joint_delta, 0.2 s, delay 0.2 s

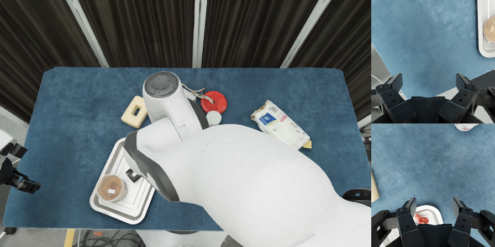R joints 38 19 -4 -127 3 146 19, 461 50 94, 0 1 -100, -55 -83 0, 58. L joints 17 -17 17 -162 8 145 8, 307 444 150, 0 0 -100, -44 -90 0, 85. Camera 208 -16 859, 37 3 -93, 4 -100 -1

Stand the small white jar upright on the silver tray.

R443503494499496502367515 L500500500500500500500501
